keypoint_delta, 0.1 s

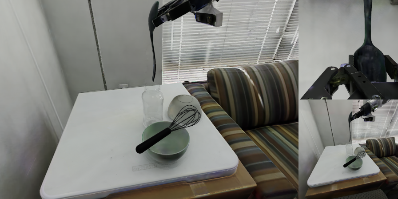R 12 63 558, -88 44 -19, 20 -1 -98, 54. Camera 448, -2 51 86, 100 4 0

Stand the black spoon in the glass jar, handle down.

R495502500506495459491496537
